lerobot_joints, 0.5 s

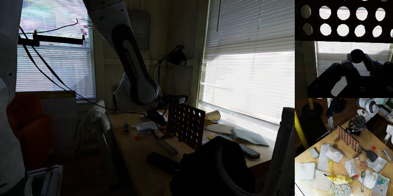R joints 7 13 15 -138 -155 117 162, 649 179 281, 100 0 -2, 0 100 -4, 32. Camera 182 -374 431, 43 88 -22, 90 -43 2
{"j1.pos": 7.4, "j2.pos": 13.3, "j3.pos": 14.9, "j4.pos": -137.6, "j5.pos": -155.0, "j6.pos": 117.3, "j7.pos": 162.3, "grip.pos": 36}

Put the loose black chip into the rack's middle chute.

{"j1.pos": 7.8, "j2.pos": 14.4, "j3.pos": 14.6, "j4.pos": -136.7, "j5.pos": -155.3, "j6.pos": 117.2, "j7.pos": 162.6, "grip.pos": 0}
